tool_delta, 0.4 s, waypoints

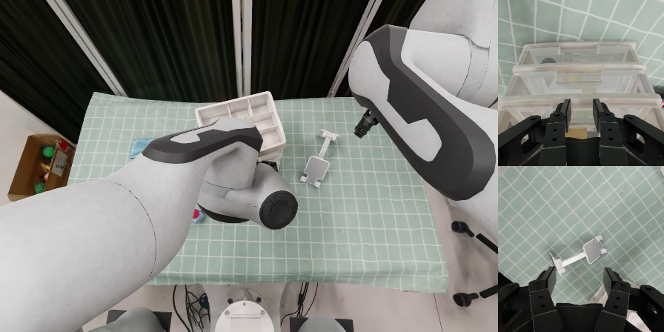R 278 527 321, 0 100 0, -69 0 -73, 55. L 4 698 283, -15 81 57, -96 0 -26, 26. Camera 848, 1 93 38, 100 -1 0

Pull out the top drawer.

R500500500499500500499 L500499502500500499501
